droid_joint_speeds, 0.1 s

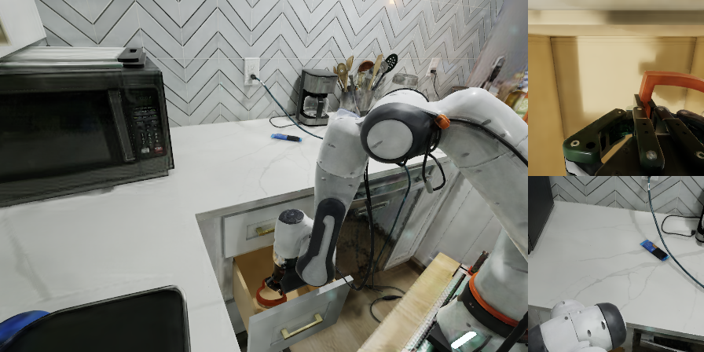R joints 20 52 0 -126 -15 178 49, 438 177 -342, -2 -1 -100, 26 97 -2, 7. Camera 87 610 477, 63 -56 -54, -63 -78 6

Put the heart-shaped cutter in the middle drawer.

[-0.07, 0.39, 0.00, 0.42, -0.02, -0.02, -0.05, 1.00]
